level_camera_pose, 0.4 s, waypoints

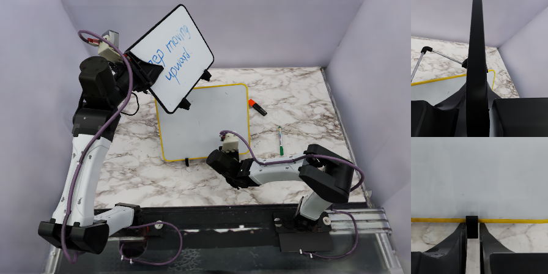R 82 908 425, -7 57 82, 99 -4 12, 13. L -140 512 516, 43 8 90, 74 -61 -30, 13. Camera 956, 0 87 50, 100 0 0
R521727356493557582599496512013 L465628379543508590574439470013

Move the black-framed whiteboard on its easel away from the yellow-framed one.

R503725377484554583598499519000 L466623378544502590572439466000
